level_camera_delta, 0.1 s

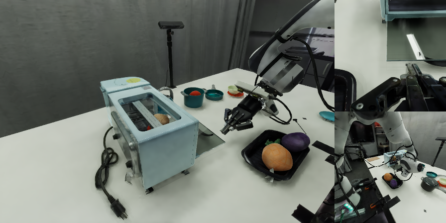R 216 400 511, -74 52 -42, -49 0 87, 0. Camera 457, -1 52 86, 100 3 0

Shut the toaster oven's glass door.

R492529486501499498500
